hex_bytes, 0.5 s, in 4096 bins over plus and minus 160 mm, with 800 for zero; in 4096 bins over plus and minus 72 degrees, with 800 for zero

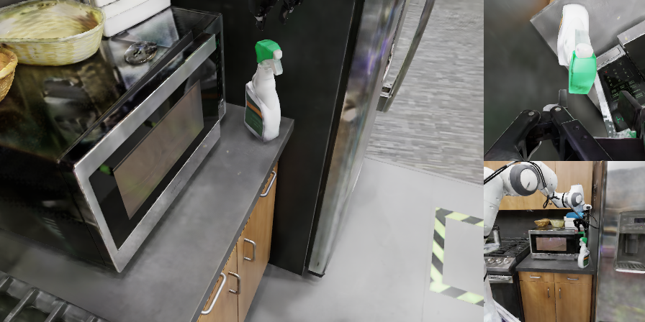R 64 366 799, -15 96 23, -84 -1 -54, 56. Camera 694, 0 70 71, 100 0 0

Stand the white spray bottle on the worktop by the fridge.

8948047698008008005E6
